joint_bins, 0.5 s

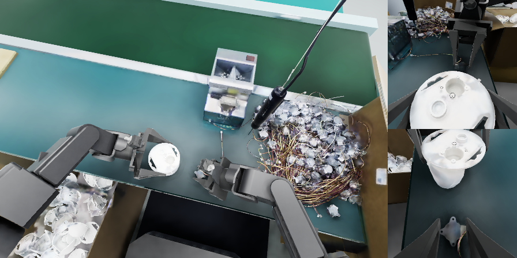R joints -31 11 38 -61 -13 55 23, 435 39 27, 10 78 -62, 99 -12 1, 34. L joints 36 -29 -41 50 -6 -68 36, 449 144 56, 8 -95 -31, -100 -9 1, 90. Camera 319 25 619, 39 10 -92, 23 -97 0

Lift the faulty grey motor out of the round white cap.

128 131 127 127 128 128 127 86 128 127 128 128 128 128 127 209
